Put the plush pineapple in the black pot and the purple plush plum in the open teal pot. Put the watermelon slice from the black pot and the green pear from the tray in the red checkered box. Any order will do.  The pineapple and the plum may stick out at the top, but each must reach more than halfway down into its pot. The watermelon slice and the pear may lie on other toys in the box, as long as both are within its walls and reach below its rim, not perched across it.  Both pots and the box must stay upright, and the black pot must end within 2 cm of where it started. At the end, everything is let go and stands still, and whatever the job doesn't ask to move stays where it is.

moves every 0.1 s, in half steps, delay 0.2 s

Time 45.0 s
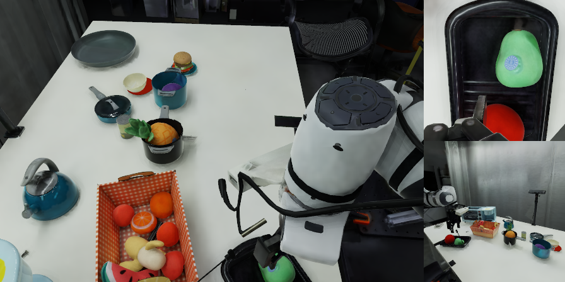C547 R535633306500600500588500548082e619500354

hold
hold
hold
hold
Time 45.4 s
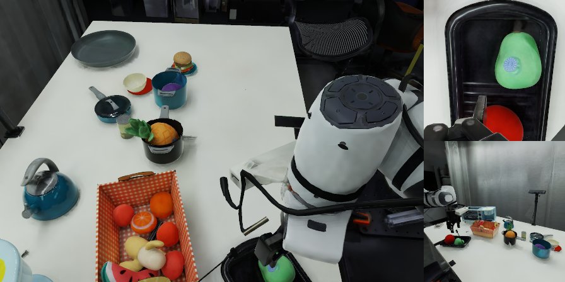C547 R535633306499600500588500548082e621500354

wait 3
R498522499
R496542499498496499500
R493572499
R493596499500496497500
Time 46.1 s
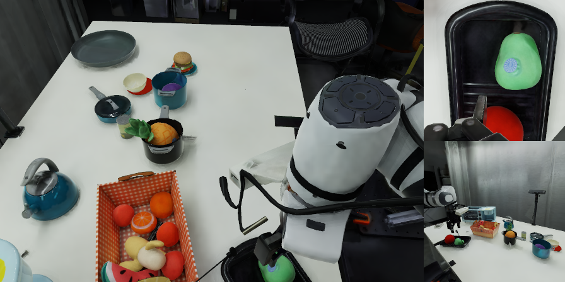C547 R535633307499600500587500549082e619500354

R495598494
R497592490494502495500
R497580488494504495500
R498572486
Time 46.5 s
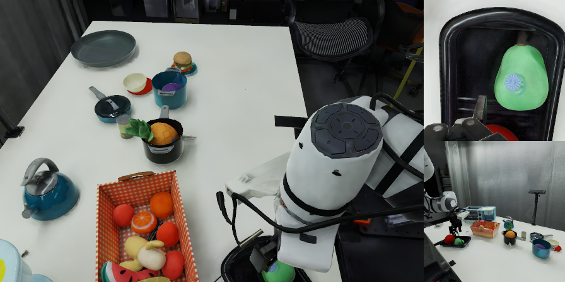C547 R534644308499600502585500552082e607502360

R501564483
R499558482
R498542483
R495528486
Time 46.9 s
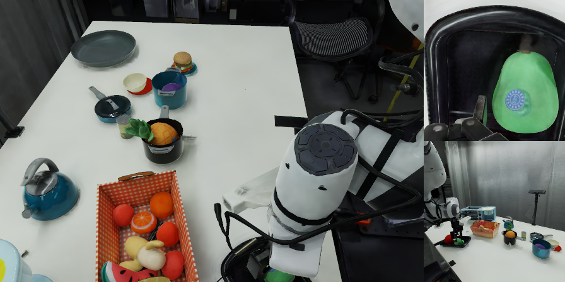C547 R534654309500600500585500552082e595506364

R494516488
R493510492
R495508494503502502460
R496508495503502502460
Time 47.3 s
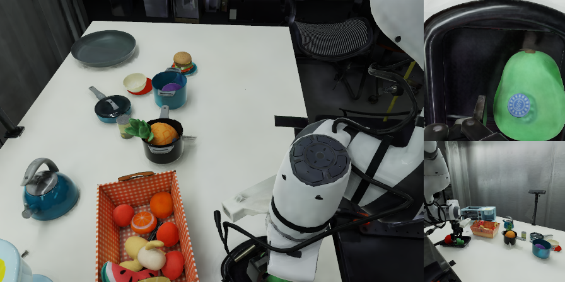C547 R534657308501600499586500552082e591509365

R498508493502502501460
R499506494502502501460
R500504497500502500460
R500502500500500500460
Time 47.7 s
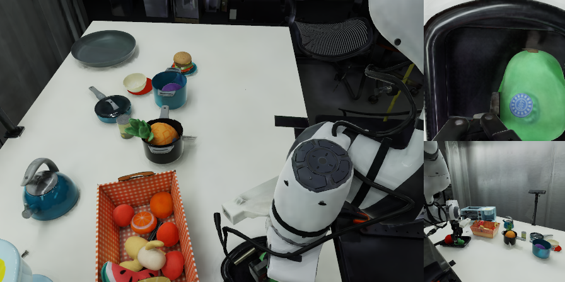C547 R534658307500600500586500551057e590509364

R500502500500500500460
R502500501500500500460
hold
hold
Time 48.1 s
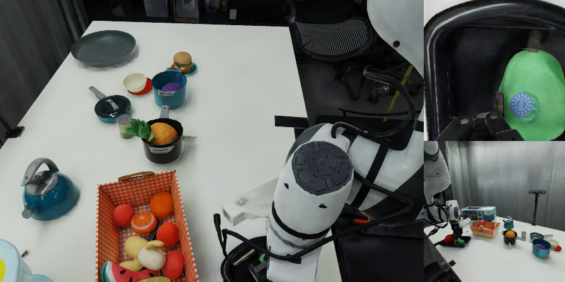C547 R533658307500600500586500551054e590509364

R502476501
R502452501
R488404506
R472364519
R423364547506496502490
R384382567509494502490
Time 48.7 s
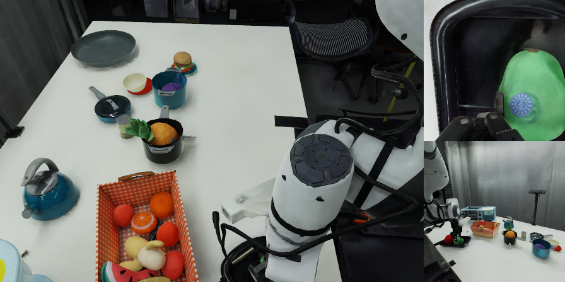C547 R532652304501600497587501549054e593508364

R357410576507494501490
R345430572501496496490
R335444569501496493490
R331450561497494490490
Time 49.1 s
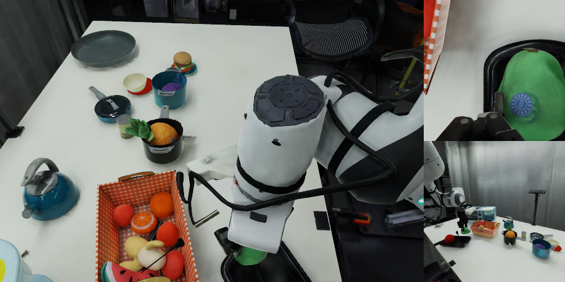C547 R512633314496600501587503549053e599505365

R329454554497494490490
R327454550496494492490
R347458538496494492490
R367464528496494492490
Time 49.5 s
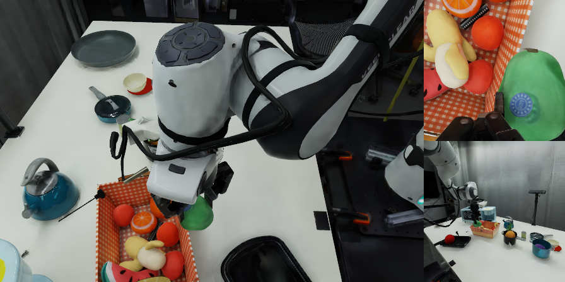C547 R489626324497600502587502548053e589510371

R405472515496492492490
R435480505498492493490
R466486499498492493490
R484488495499492494490
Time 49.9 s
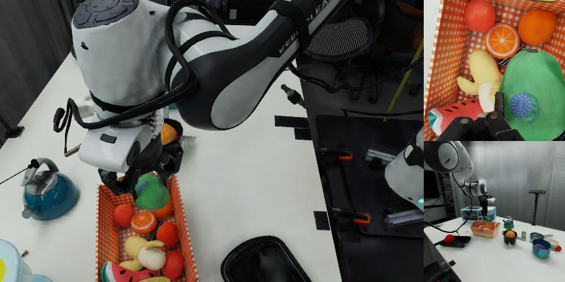C547 R469621330498600501588502548053e577519374

R495488496499492494490
R500488497500494497490
R503488500500494497490
R502488501500494497490
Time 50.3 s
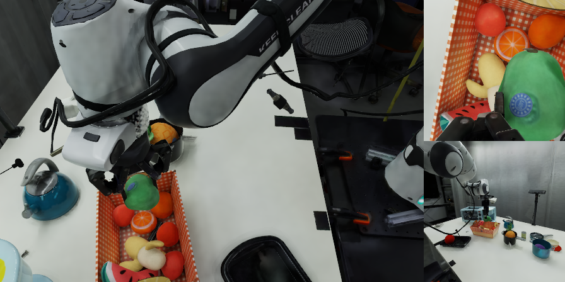C547 R467621330499600500588501548053e574522375

R503488500500494497490
R503492500
R504496498
R504498498
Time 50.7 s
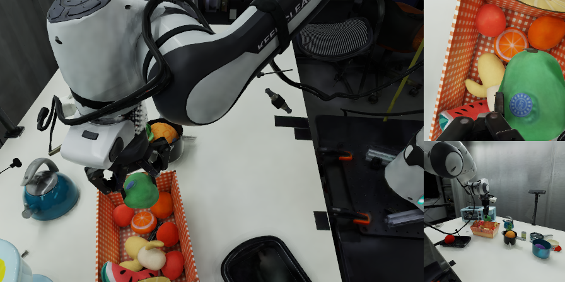C547 R467620330499600501586500550053e574522374

R505500496
R502500497
hold
hold
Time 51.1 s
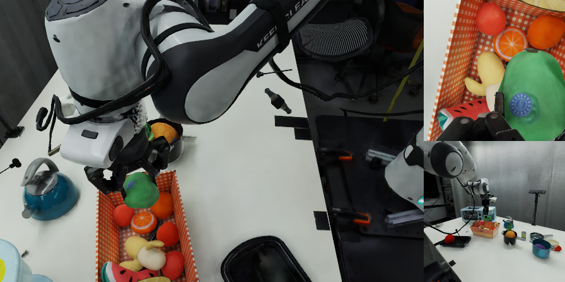C547 R467620330500600500586500551053e574522374

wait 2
R497518500
R496538499
R490572497
R484602495
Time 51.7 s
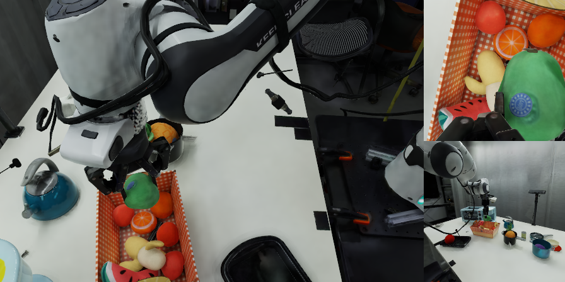C547 R467620330500600500586500551053e574522374

R481606492
R482598494
R484580495
R485566496501502506490
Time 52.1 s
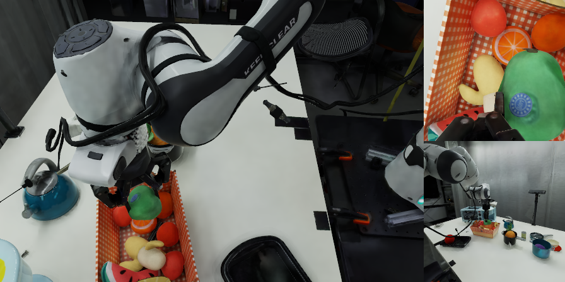C547 R467632329502600499586498552053e570526374

R487556497502504507490
R487552497502504507490
R488538496502504507490
R491524495502504507490
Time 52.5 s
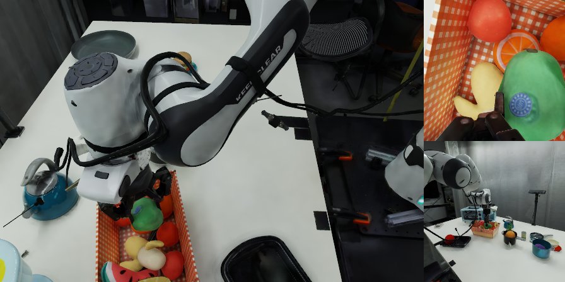C547 R466642329503600499585498552053e566531375

R490512497502504507490
R490506497502504507490
R490504497502504507516
R490504497502504507516
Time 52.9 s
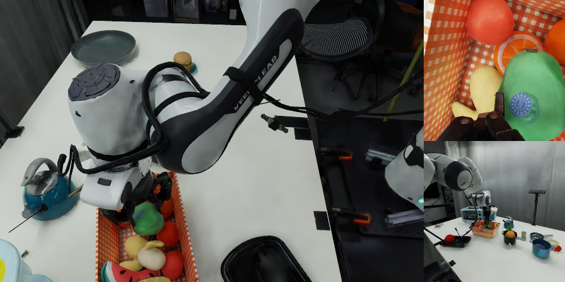C547 R466645329503600499585498553053e565532375

R492506497502504504516
R497506498500502503511
R500506500
hold
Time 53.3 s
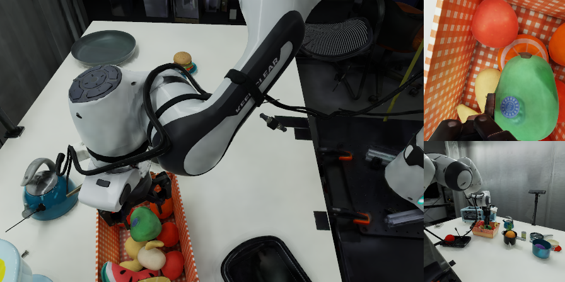C547 R465645329501600500586500551068e565533374

hold
hold
hold
hold
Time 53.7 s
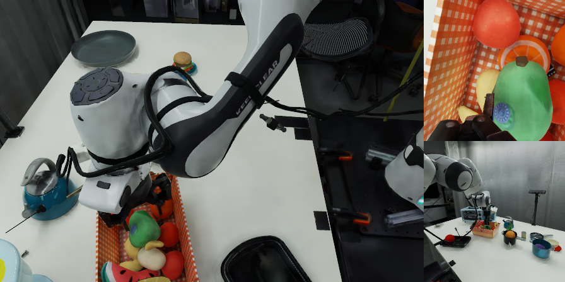C547 R465646329500600500586500551069e565533374

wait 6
R501496498
R501476498
R501454498
R503410500
R506374499
R510350500501500496519
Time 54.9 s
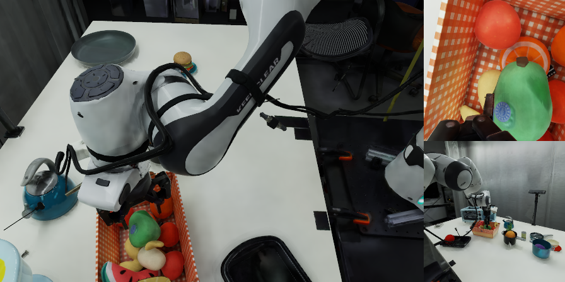C547 R464644329499600500586501551069e566531375

R511340499501498496519
R511366499499498494516
R510396497498496493506
R510440497498496493500
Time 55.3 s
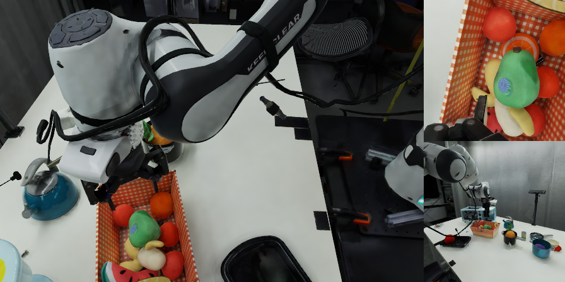C547 R464624329497600501587502550085e571525374

R507472498496496492500
R505492496496496492500
R505496494493496492500
R503496492495496494500
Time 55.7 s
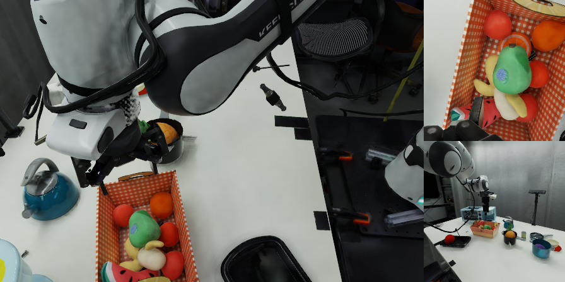C547 R465614330497600503587501549087e575521373

R502496494495496494500
R501496496495496494500
R496496495495498496500
R496500495
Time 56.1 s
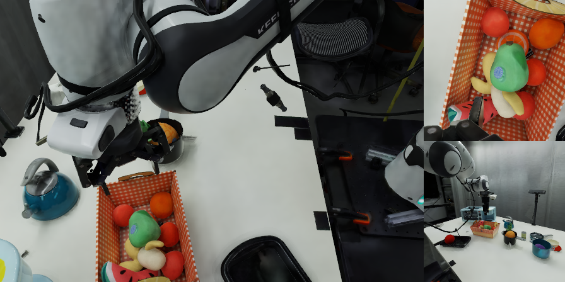C547 R465613329499600502586500550087e575521373

R496502495
R500504497
hold
hold
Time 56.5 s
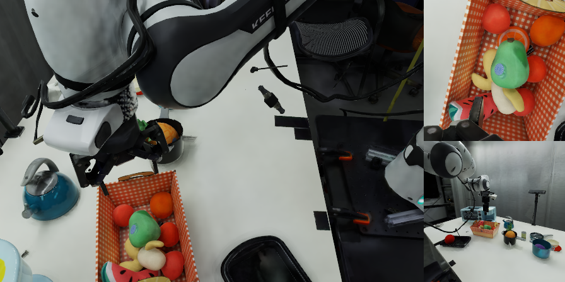C547 R465613329500600500586500551087e574522373

hold
hold
hold
hold
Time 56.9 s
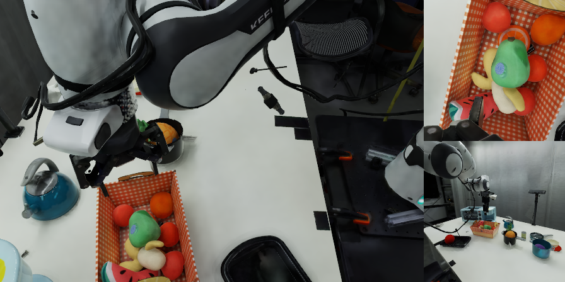C547 R465614329500600499586500551087e574522373

hold
hold
hold
hold
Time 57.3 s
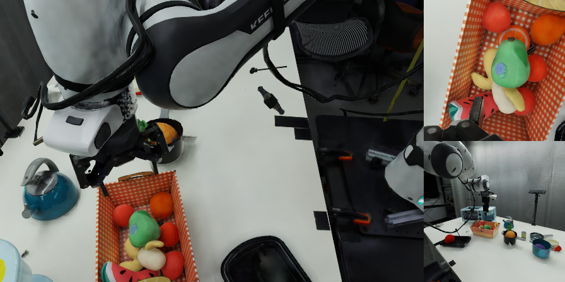C547 R465613329500600499586500551087e574522373

hold
hold
hold
hold
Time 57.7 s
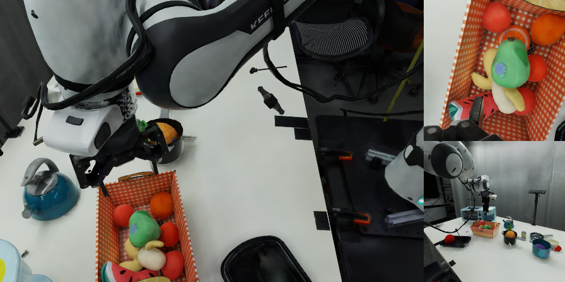C547 R465613329500600499586500551087e574522373

done
